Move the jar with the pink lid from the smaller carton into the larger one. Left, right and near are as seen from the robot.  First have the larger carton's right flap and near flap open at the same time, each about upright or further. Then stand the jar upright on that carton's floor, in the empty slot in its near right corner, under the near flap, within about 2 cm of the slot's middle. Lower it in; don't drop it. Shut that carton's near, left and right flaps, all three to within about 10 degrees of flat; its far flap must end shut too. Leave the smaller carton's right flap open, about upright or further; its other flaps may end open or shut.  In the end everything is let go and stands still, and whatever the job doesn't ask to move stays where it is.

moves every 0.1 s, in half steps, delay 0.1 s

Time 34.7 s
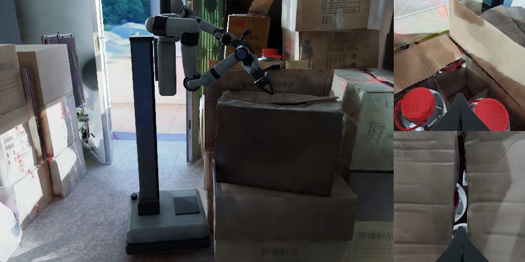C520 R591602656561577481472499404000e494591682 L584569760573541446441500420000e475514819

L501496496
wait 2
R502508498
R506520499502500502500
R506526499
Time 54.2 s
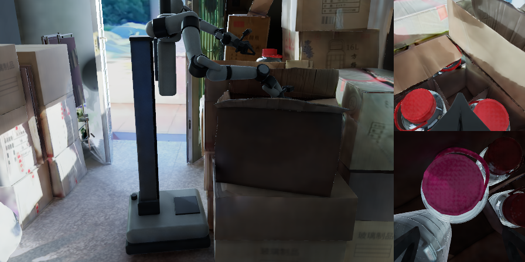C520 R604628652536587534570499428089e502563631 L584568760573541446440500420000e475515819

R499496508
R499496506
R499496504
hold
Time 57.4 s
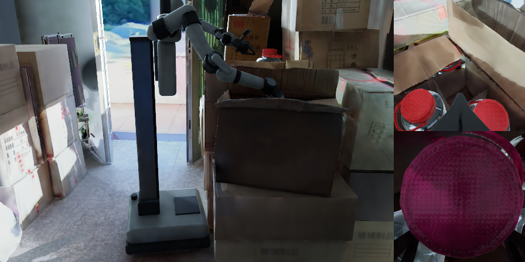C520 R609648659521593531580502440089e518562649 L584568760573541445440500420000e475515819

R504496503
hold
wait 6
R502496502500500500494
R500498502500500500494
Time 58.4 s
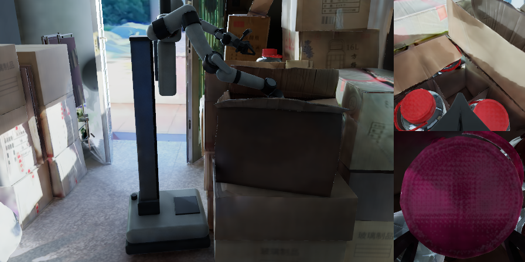C520 R609648659522593531580502440089e518563649 L584568759573541445440500420000e475515819

R500498500500500500494
R502496500500500500504
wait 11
R498498502500510500500
R496498503500520500500
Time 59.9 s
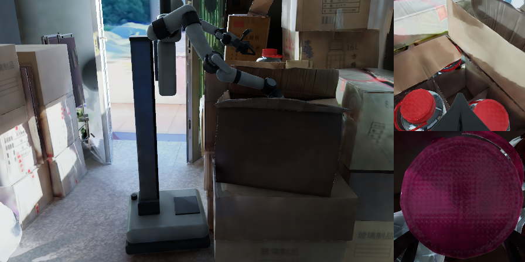C520 R609648659522593531579502439089e518563649 L584568759573541445440500420000e476515819

R495498507500526498500
R493498505500528498500
R493498507502530498500
R495498505502532498500
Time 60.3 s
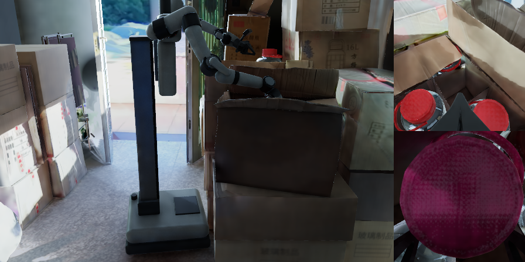C520 R608648660526593526567501426089e515566649 L584568759573541445440500420000e476515819

R495500505500532498500
R495500505500532498500
R495500505500532498500
R495500505500532500500
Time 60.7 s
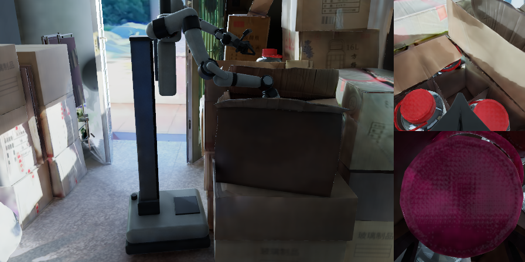C520 R607648662532593519549501413089e513571652 L584568759573541445440500420000e475515819

R495500507500532500500
R497500508500532498500
R497500508500530498500
R497500508500530500500
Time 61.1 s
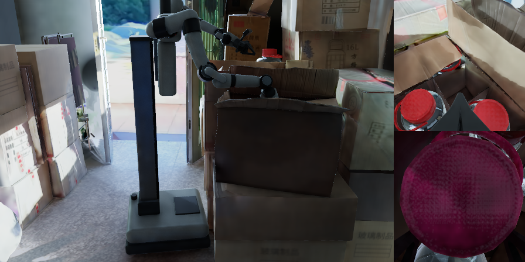C520 R606648664535593511529501404088e512576659 L584568759573541445440500420000e475515819

R497500508500532500500
R497500508500532500500
R497500510500532500500
R497500508500532500500
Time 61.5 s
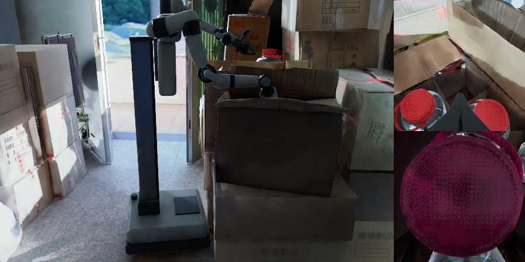C520 R606648665537593503507501400088e512578669 L584568759573541445440500420000e475515819

R499500508500530500500
R499500508500530500500
R499500506500518498500
hold
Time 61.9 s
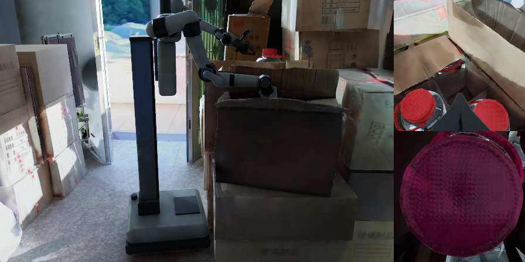C520 R606648667537593496486501401088e513579678 L584568760573541445440500420000e475515819

R501500496
R501500496
R501500496
R501500496
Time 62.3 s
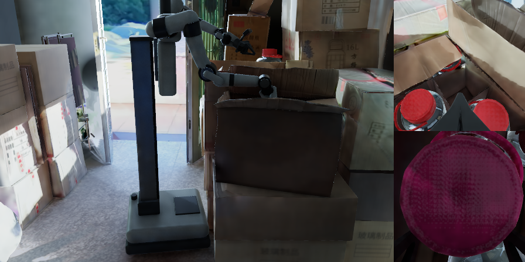C520 R606648667537593495485501401088e513578679 L584568760573541445440500420000e475515819

R499500496
hold
hold
hold
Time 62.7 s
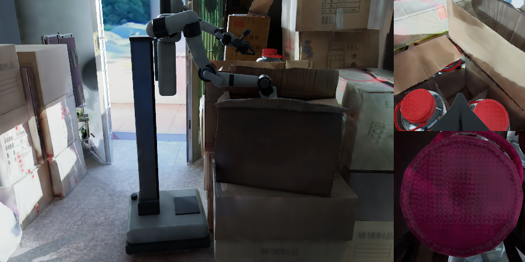C520 R606648667538593495485501401088e513579679 L584568760573541445440500420000e475515819

R498498500498500502490
R498498500
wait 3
R496492499500498502514
R494482499
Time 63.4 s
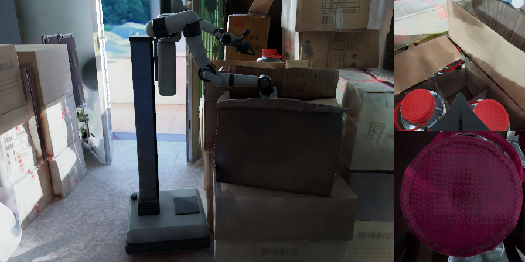C520 R606648667537593495485501401088e512579679 L584568760573541445440500420000e475515819

R488462498500494498500
R482454500500492498500
R478470495504484501500
R478490487504476503500
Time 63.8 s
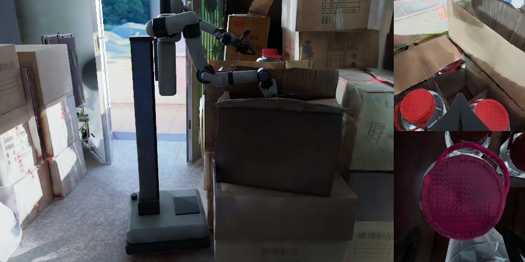C520 R607637668541591496491500400090e510581676 L584568760573541445440500420000e475515819

R475508474501470504500
R480510469501466504500
R488506470502464502500
R492502467500464500500
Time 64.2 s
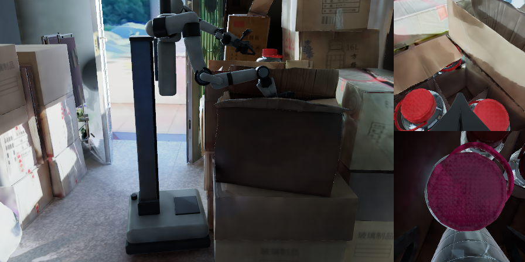C520 R604637666540592507514501401090e507581663 L584568760573541446440500420000e475515819

R502490468500464498500
R500490470502464498500
R498490469502464498500
R496494467500466500500
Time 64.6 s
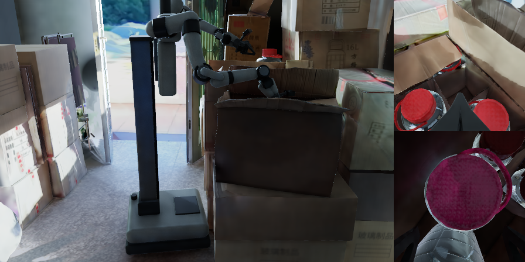C520 R605635663539590518540501408090e506575648 L584568760573541446440500420000e475515819

R496496469502466500500
R498494469502464500500
R497496465500468500500
R496498469498472500500
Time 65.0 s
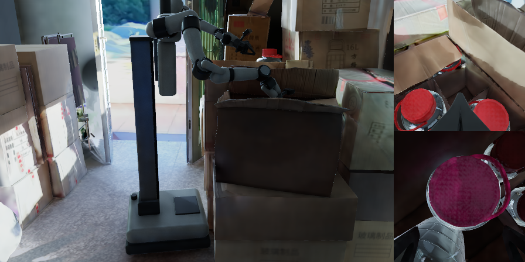C520 R605633660534589530562502422090e506567638 L584568760573541446440500420000e475515819

R496498473500478500500
R495500475500478502500
R495500475500478502500
R497498475500478500500
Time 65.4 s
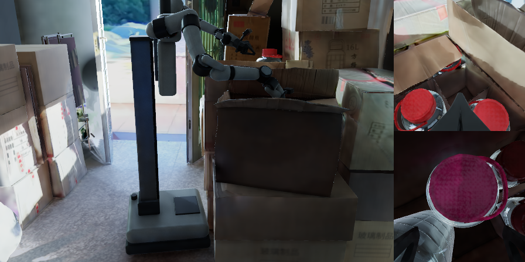C520 R606631657530588536576501435090e507563634 L584568760573541446440500420000e475515819

R497500479500488502500
R494504483
R493506491
R493506493
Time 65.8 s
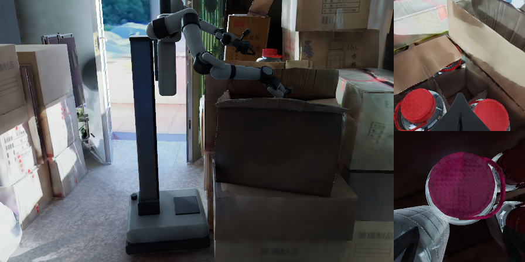C520 R606630655528588538581500441090e507560633 L584568760573541446440500420000e475515819

R493506493
R495506491
R495504493
R499502496
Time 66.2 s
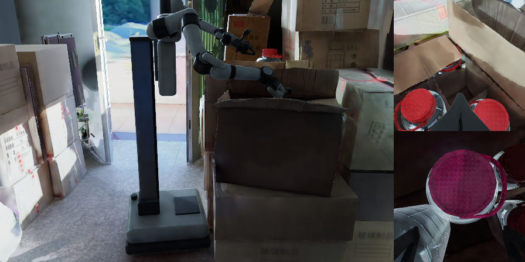C520 R606631655527589538580501441090e508560633 L584568760573541446440500420000e475515819

hold
hold
R507528505494498503500
R515552510487494508500
R511546524491492509500
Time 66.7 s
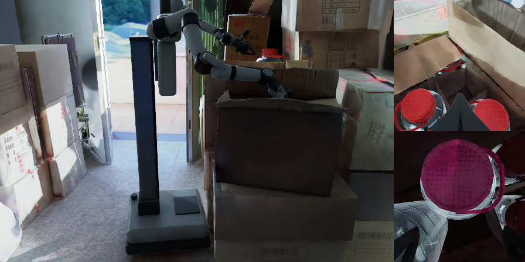C520 R606636652525591534580500440090e509561635 L584568760573541445440500420000e475515819

R516528532500494502500
R518524519
R509522507
R507520511
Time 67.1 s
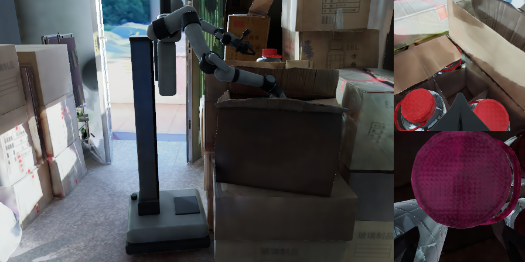C520 R607644655520592532582502443090e514562643 L584568760573541446440500420000e475515819

R513516512
R511516510
R516504514
R522492517
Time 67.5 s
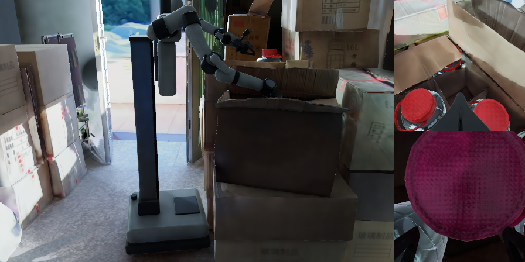C520 R606649656519593533582503443090e516563647 L584568760573541446440500420000e475515819

R522488515
R522488515
R518492513
R520492517
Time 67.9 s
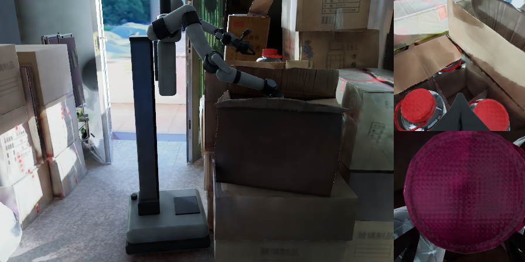C520 R608649658519593533582503443090e518562649 L584568760573541446440500420000e475515819

R516490514
R515490512
R511490510
R513490512
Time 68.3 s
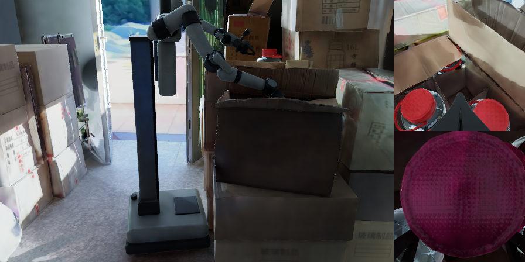C520 R609649659519593532582503443090e519562651 L584568760573541445440500420000e475515819

R511490510
R511490512
R509492509
R509490507
R507492507
R505494507
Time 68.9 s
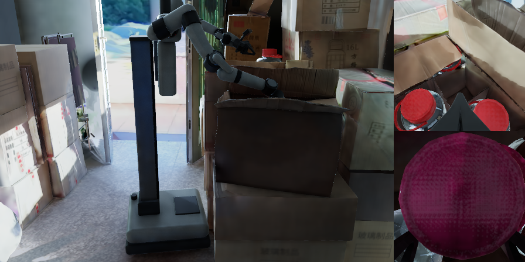C520 R609649659520593532582502442090e519562651 L584568760573541445440500420000e475515819

R505494505
R503494504
R503494504
R501496504
R501496504
R503496504
R502496502
R500498502
R500498502
R502496502
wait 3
R500498502500500500494
R500498502500500500494
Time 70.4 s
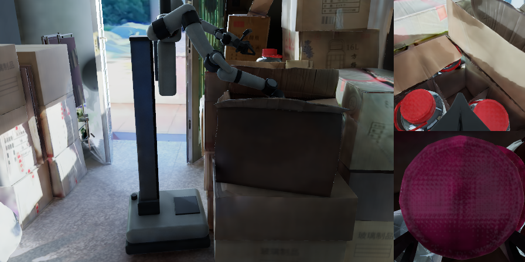C520 R610649659521592532582501442090e519562651 L584568759573541445440500420000e476515819

R502496500500500500494
R500496500500500500504
hold
hold
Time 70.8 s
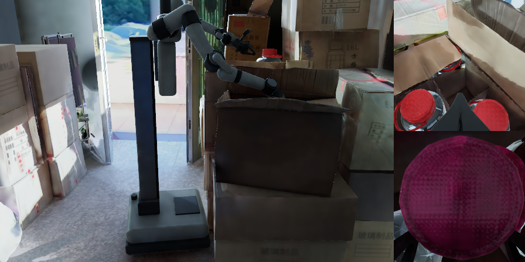C520 R610649659521592532582501442090e519562651 L584568759573541445440500420000e476515819

hold
hold
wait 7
R500498502500512500500
R497498504500522500500
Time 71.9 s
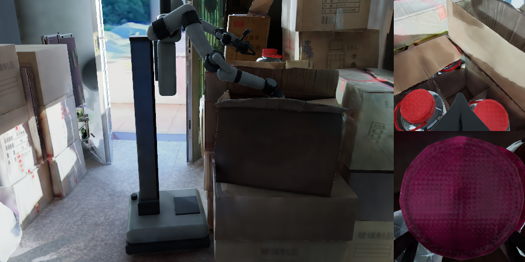C520 R610648659521592532581502441089e519562651 L584568759573541445440500420000e476515819

R496500503498528500500
R494502503498530500500
R494502503498532500500
R493504505500532500500
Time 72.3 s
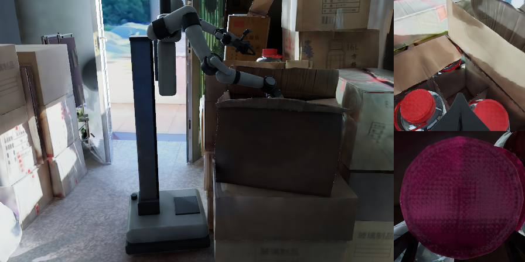C520 R609648660526593526568501427089e516565650 L584568759573541445440500420000e476515819

R496504503500532500500
R497504504500532500500
R497504506500532500500
R495504505500532500500
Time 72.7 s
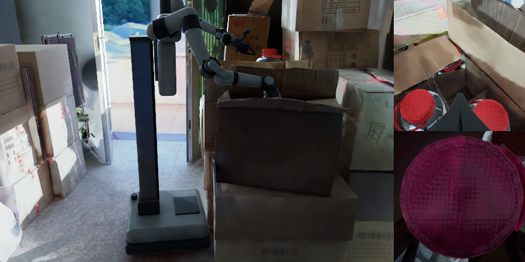C520 R608648662532593520550501414088e514570653 L584568759573541445440500420000e476515819

R497504506500532500500
R497504506500534500500
R499504506500534500500
R499504508500532502500
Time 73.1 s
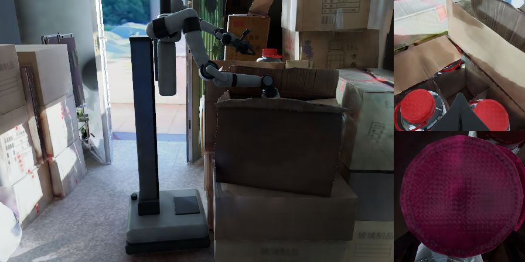C520 R608648663536592512529501404088e513574659 L584568759573541445440500420000e476515819

R499504506500532502500
R499504506500532502504
R499504506498532502500
R497506506498532502500
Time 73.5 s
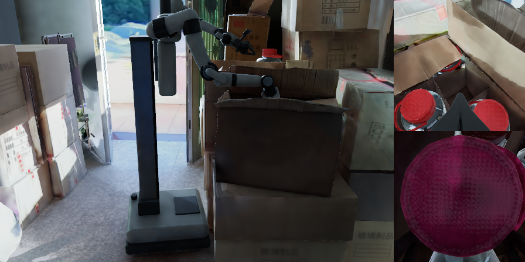C520 R609648665538592504507501400087e515576668 L584568759573541445440500420000e475515819

R497504506497532504500
R499504506499532504500
R500502502498518502500
R498502500
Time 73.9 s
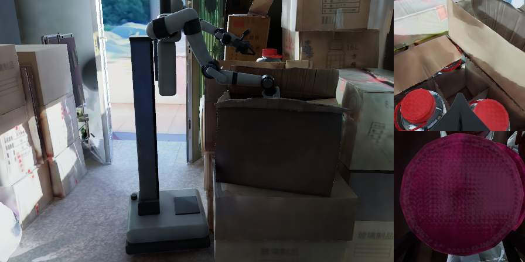C520 R610648666538593497486502401086e517574677 L584568760573541445440500420000e475515819

R497504496
R497504496
R497504496
R497502496
R496502497
R496504497
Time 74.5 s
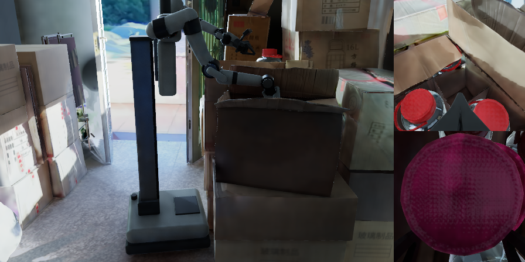C520 R610648666538592496485502401086e517574678 L584568760573541445440500420000e475515819

R496502497
R496502497
R496502497
R496502497
R496502497
R498502498500500502490
R496502497
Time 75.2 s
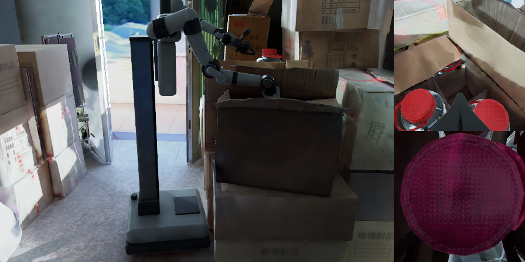C520 R610648666538592495485501401086e517574678 L584568760573541445440500420000e475515819

hold
R498500498500500500504
hold
R494494499500500500514
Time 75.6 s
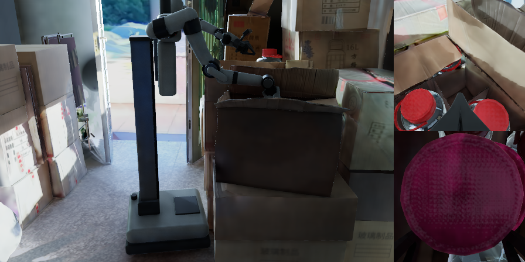C520 R610648666537593495485501401085e517574678 L584568760573541445440500420000e475515819

R492488499500498500505
R490468501500494500500
R478462501502492502500
R480472483506496503488
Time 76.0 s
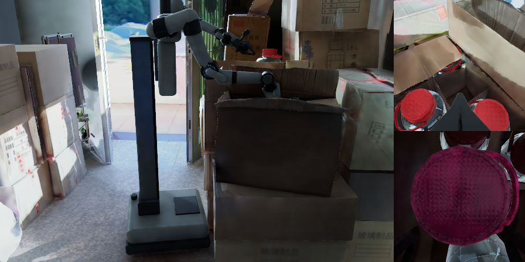C520 R610642666540592494488499401089e515576678 L584568760573541445440500420000e475515819

R480492467509502505488
R487506448511508506468
R500504443512510504476
R505504450512510504487
